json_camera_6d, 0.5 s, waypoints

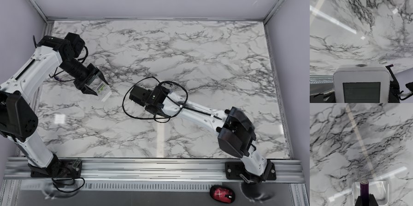R 28 17 853, 12 5 99, 93 35 -13, 9. L -218 -60 795, 54 49 68, 67 -74 0, 55. Camera 863, 0 -30 -95
{"right": {"position": [0.028, 0.017, 0.853], "rotation": [0.350, -0.937, 0.005, 0.929, 0.347, -0.127], "gripper": 0.009}, "left": {"position": [-0.218, -0.060, 0.795], "rotation": [-0.508, -0.455, 0.732, 0.670, -0.742, 0.004], "gripper": 0.055}}

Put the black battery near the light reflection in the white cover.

{"right": {"position": [0.026, 0.021, 0.860], "rotation": [0.354, -0.935, 0.011, 0.929, 0.351, -0.115], "gripper": 0.004}, "left": {"position": [-0.218, -0.061, 0.795], "rotation": [-0.508, -0.455, 0.732, 0.671, -0.742, 0.004], "gripper": 0.049}}
